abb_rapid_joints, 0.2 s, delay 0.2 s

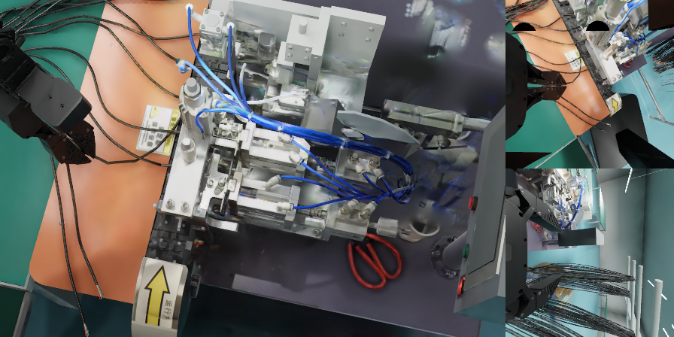R joints 74 -8 -4 -145 -6 -10 3, 271 -235 224, 96 13 -25, 13 -99 0, 108. L joints 81 105 45 -82 18 -18 -50, 357 397 51, -2 -33 -94, -97 22 -6, 3. Camera 164 41 1114, 25 13 -96, 46 -89 0
T_ROB_R: MoveAbsJ [74.3,-8.0,-4.5,-145.4,-6.3,-10.3,2.9], vmax, fine, tool0;
T_ROB_R: g_MoveTo 107.8;
T_ROB_L: MoveAbsJ [81.4,105.4,44.8,-82.4,17.9,-17.9,-50.4], vmax, fine, tool0;
T_ROB_L: g_MoveTo 3.2;

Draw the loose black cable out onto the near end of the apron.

T_ROB_L: MoveAbsJ [81.8,107.3,44.3,-74.7,9.3,-35.3,-52.4], vmax, fine, tool0;
T_ROB_L: g_MoveTo 0.0;
